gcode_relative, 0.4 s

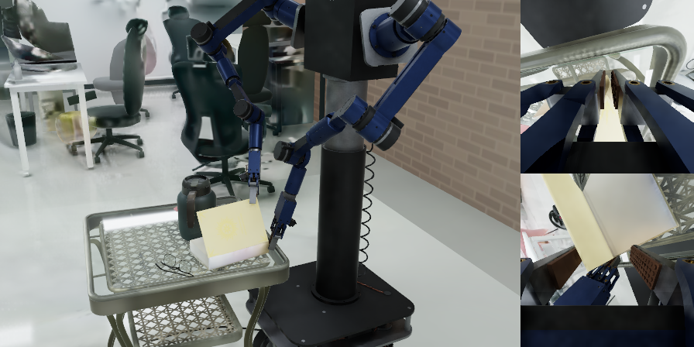R 302 -22 154, 29 54 -79, -37 -69 -62, 62. L 272 62 33, 29 -10 -95, 32 95 0, 8. Base. Camera 1010 1524 887, -40 -85 -34, -90 43 0

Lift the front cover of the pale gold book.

T1 G91 G1 X10.1 Y-62.2 Z-47.5 A-6.3 B3.3 C-0.3 S61.6
T2 G91 G1 X0.0 Y0.0 Z0.0 A0.0 B0.0 C0.0 S4.4
